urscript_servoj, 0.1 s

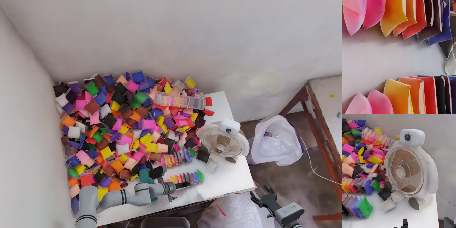R joints -19 102 -23 -99 -90 -106 118, 236 -422 207, 77 30 -56, 37 -93 1, 64. L joints -50 -110 150 78 136 27 -272, 306 -130 16, 22 -67 -71, 11 -70 70, 0. Camera 64 -21 1300, 45 -2 -89, -2 -100 1
servoj([-0.3333, 1.7746, -0.3959, -1.7361, -1.5729, -1.8460, 2.0659]) # right
rq_move(0) # right
servoj([-0.8746, -1.9163, 2.6127, 1.3626, 2.3672, 0.4738, -4.7442]) # left
rq_move(255) # left

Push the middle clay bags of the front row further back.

servoj([-0.9397, -1.8825, 2.6382, 1.3007, 2.2387, 0.4097, -4.6894]) # left
